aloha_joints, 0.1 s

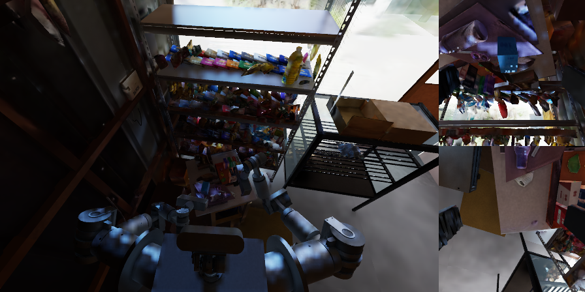R joints 148 -95 -107 -84 8 141 -70, 406 -137 215, 7 3 -100, 96 28 7, 95. L joints 48 94 -13 -118 -4 134 98, 333 134 200, 59 -9 -80, 15 99 0, 96. Camera -101 -24 1290, 62 3 -79, 5 -100 0
[0.842, 1.639, -0.231, -2.056, -0.074, 2.334, 1.713, 1.00, 2.585, -1.663, -1.872, -1.465, 0.132, 2.457, -1.219, 0.99]

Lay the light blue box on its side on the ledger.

done
